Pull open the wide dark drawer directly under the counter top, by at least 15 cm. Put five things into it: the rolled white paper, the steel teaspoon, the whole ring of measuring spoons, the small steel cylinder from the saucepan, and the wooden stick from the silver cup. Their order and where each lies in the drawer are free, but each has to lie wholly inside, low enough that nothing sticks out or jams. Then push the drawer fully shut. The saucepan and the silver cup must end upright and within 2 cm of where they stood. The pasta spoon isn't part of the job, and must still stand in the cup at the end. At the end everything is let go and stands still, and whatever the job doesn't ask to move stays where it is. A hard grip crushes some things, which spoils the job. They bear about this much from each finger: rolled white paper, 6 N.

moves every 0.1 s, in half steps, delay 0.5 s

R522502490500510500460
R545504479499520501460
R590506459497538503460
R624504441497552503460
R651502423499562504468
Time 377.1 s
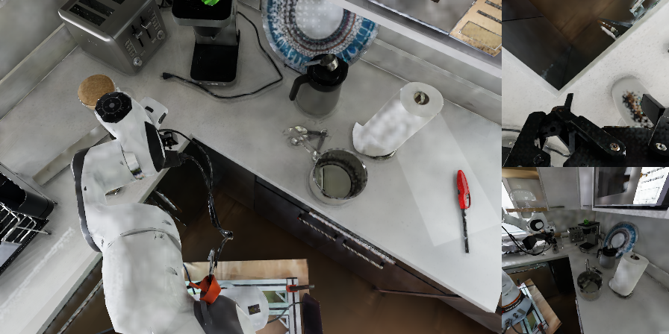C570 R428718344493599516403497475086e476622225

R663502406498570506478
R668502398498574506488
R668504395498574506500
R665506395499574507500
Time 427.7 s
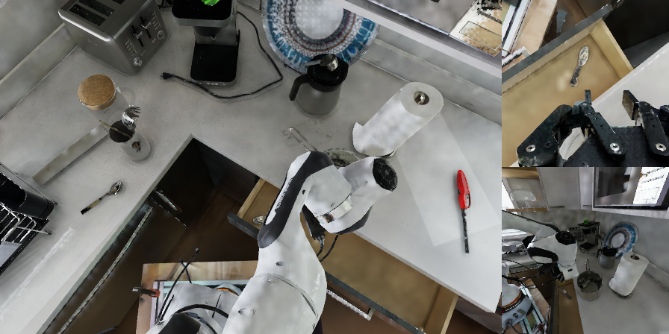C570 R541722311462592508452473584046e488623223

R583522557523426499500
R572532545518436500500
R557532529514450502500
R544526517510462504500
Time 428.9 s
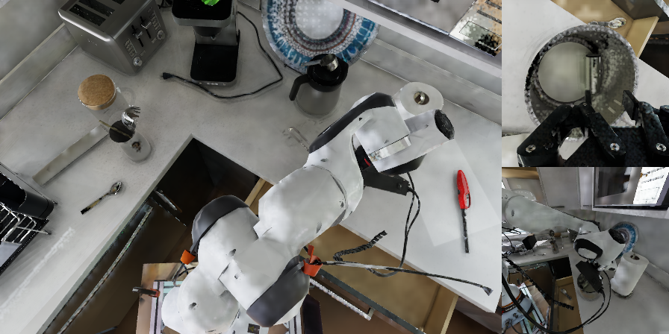C570 R567725331462592503408461508046e499630261

hold
hold
hold
hold
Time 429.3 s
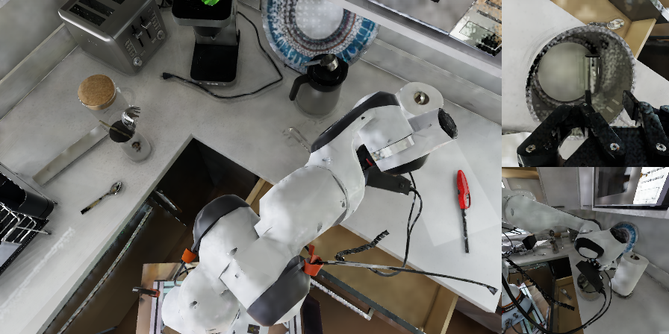C570 R567724331460592503409460507046e500630261

hold
hold
hold
R491522498500502500494
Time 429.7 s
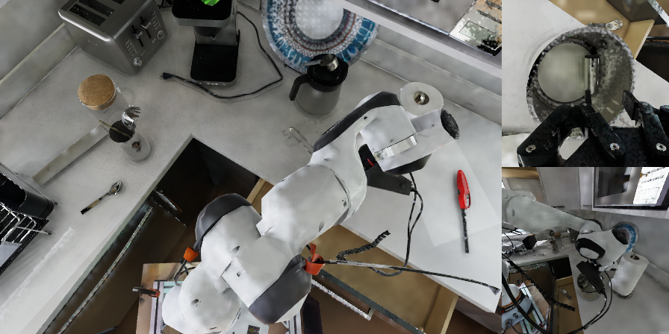C570 R567724331459591503409459507046e500631262

R484546497500502500494
R474576496
R470600498
R469606499
R470602500
R476580500
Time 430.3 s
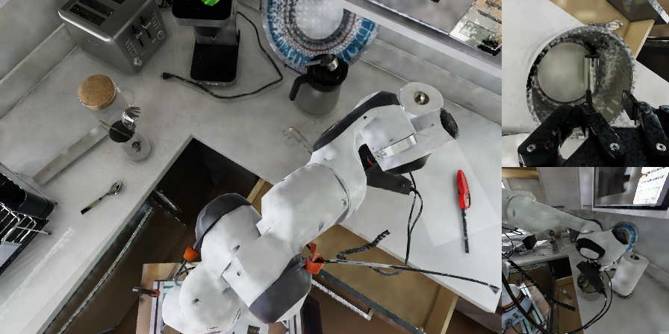C570 R566725331459591502409459507040e500631262

R480560501
R485546502504500496500
R486538501504500496500
R486536501504500496500
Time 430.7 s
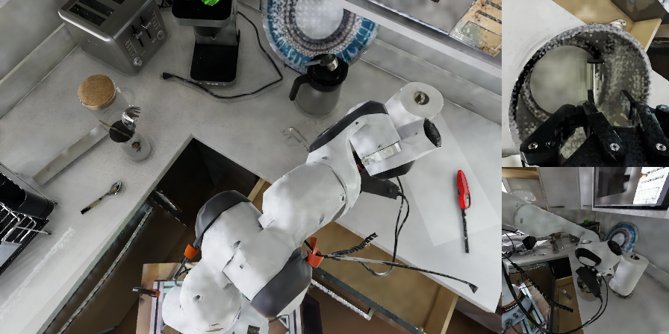C570 R562738331458591502410458508040e501632264

R486538501504500496500
R489530501
R492522501
R494514500
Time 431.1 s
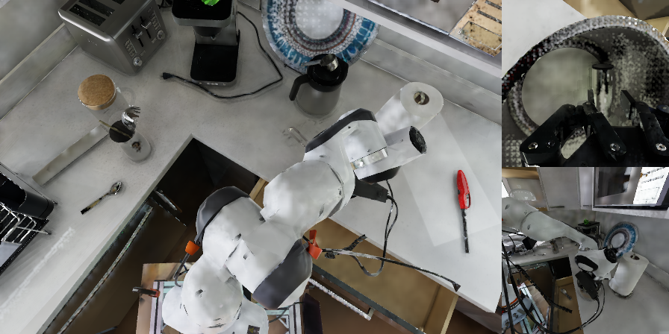C570 R560746331457590502410458508040e501633266

R496510502
R496506499503500497460
R494502498503500497460
R497498497501500499463
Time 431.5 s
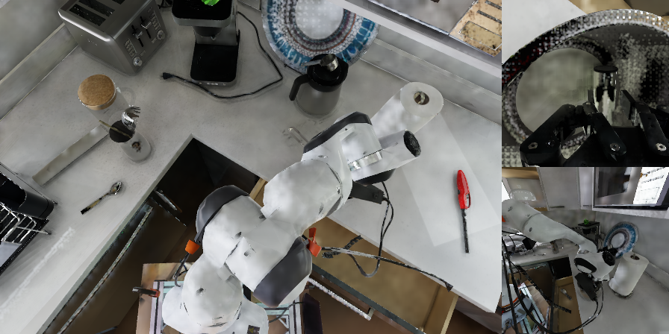C570 R559749331457590502410457508040e501633267

R498490496501500499469
R498490496501500499469
R498490496500500500469
R497490495
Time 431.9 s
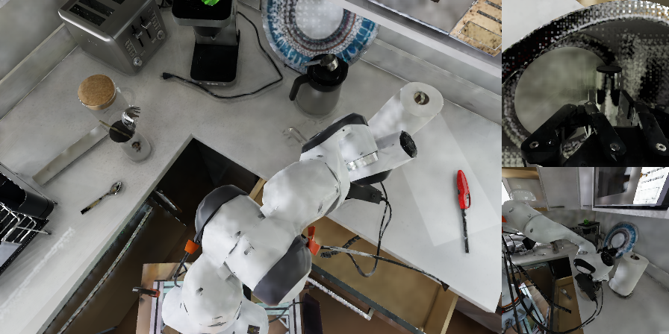C570 R559751331459591503409459508031e500633267

R498490496
R498490496
R498490496
R497490495
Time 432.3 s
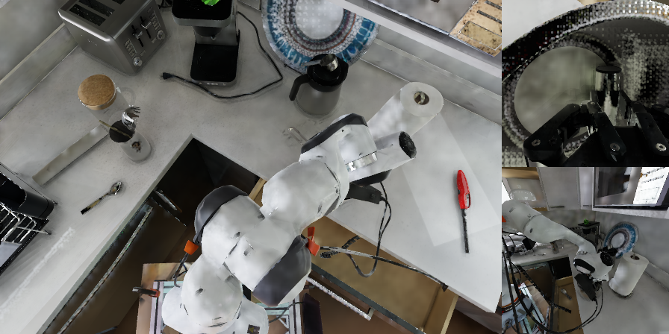C570 R559751331459591503409459508031e500633267

R497492495
R497494495
R500496494
R500498494
R500500494
R500500494
R501500496
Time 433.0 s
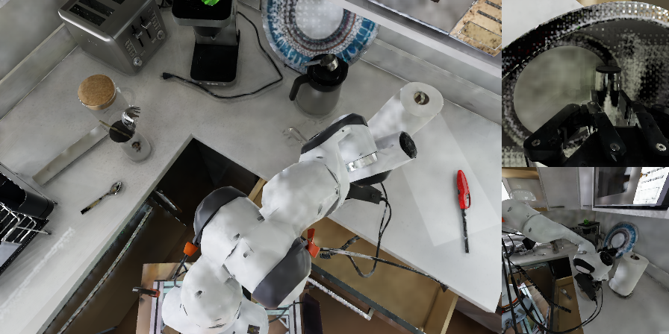C570 R558750331459591504409459507031e500633266

hold
hold
hold
hold
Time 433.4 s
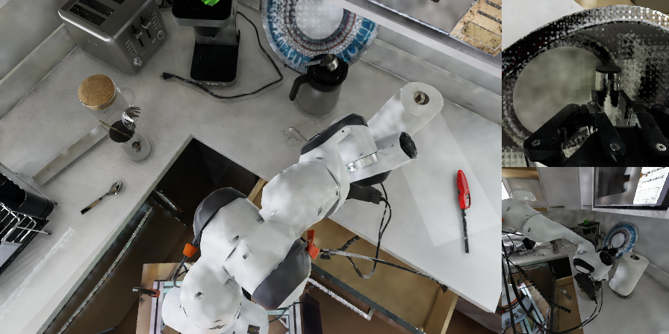C570 R558750331459591503409459507031e500632266

hold
R510482501
R518466500
R526440501
R530420502
R533394499
R535378496
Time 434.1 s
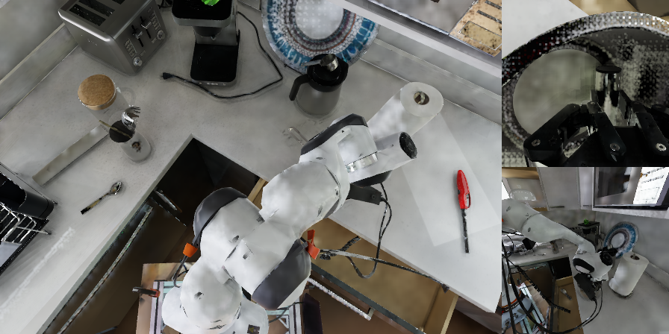C570 R558750330459591503409459507031e500632265

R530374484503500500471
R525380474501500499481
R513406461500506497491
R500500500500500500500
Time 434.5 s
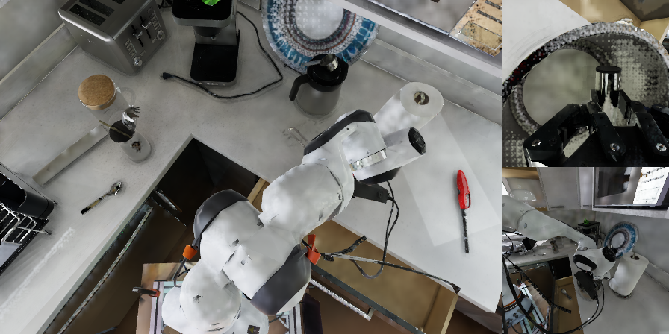C570 R562740330459591502409459508029e500631262

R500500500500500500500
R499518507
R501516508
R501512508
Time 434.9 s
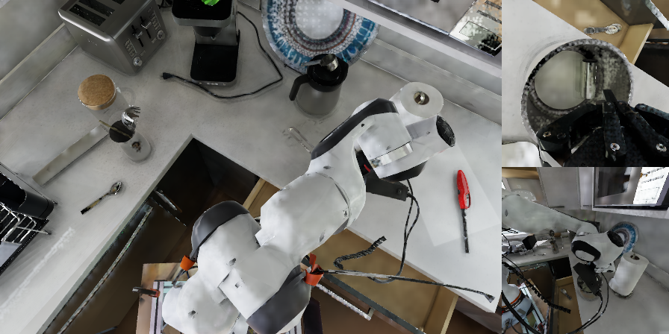C570 R566721326460591503409460508000e499629257

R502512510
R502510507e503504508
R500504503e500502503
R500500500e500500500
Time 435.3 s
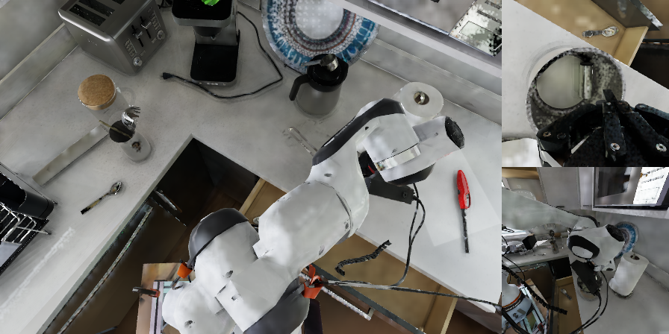C570 R566719325460591503409459509000e499628254

Re500500500
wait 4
R502516515500502500540
R506532529501504501540
R502556534501504501537
R499578537503506500527
R494594534503506500518
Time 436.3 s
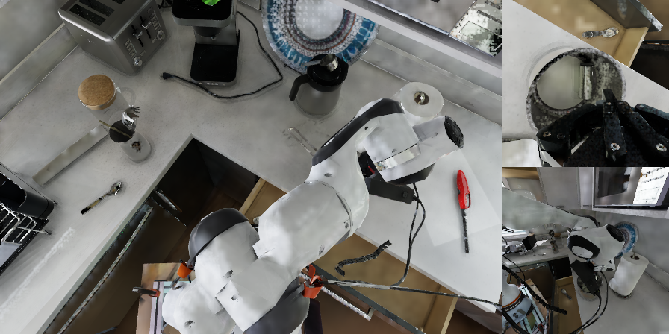C570 R566720324460591503409460509000e499628254

R486604528504504501508
R481602521506504500500
R480600520507502501500
R483582517508502499500
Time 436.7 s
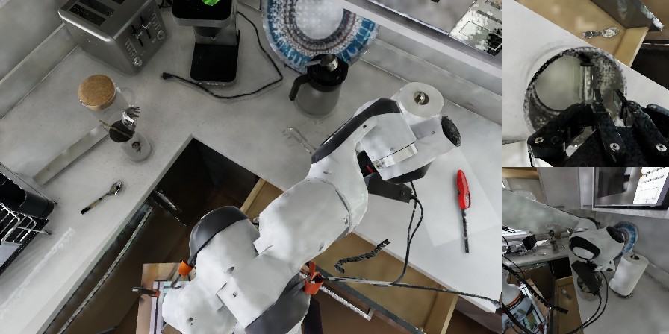C570 R565725326459591502409460510036e499629257

R485568516508500499500
R490552518508500499500
R493542517508500499500
R494538519508500499500
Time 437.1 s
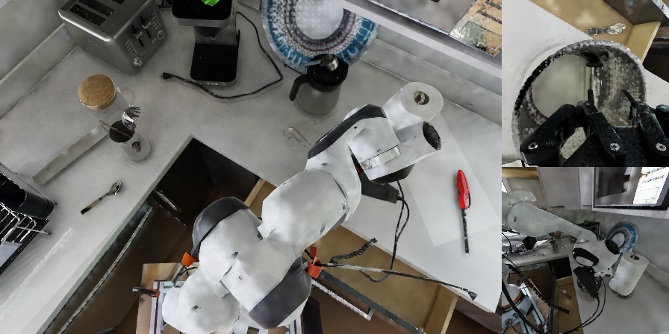C570 R562737328459591501409459512040e500630261

R495538517510500498500
R494540516508502497500
R494540516507502498500
R495532514507500498500
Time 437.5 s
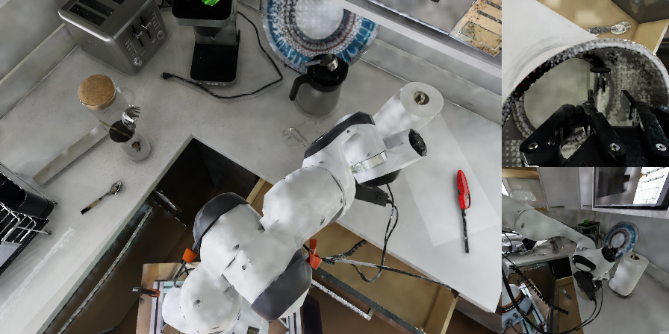C570 R560745328459591501410459512040e500631263

R500526516507500498500
R502520515508500499500
R502516515508502499500
R504516514508502499500
